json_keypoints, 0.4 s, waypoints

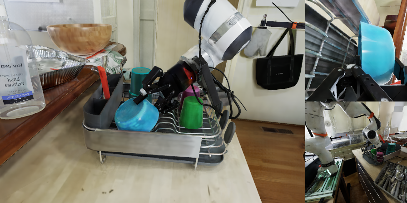R 623 194 149, 51 69 -51, 34 39 86, 49. Camera 422 630 405, 33 -83 -44, -92 -39 4
{"arm": {"points": [562.8, 110.9, 210.6, 611.8, 180.9, 119.6, 635.0, 207.6, 178.7]}}

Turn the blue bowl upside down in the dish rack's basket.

{"arm": {"points": [582.1, 113.6, 202.5, 639.4, 192.1, 130.6, 648.1, 203.6, 156.0]}}
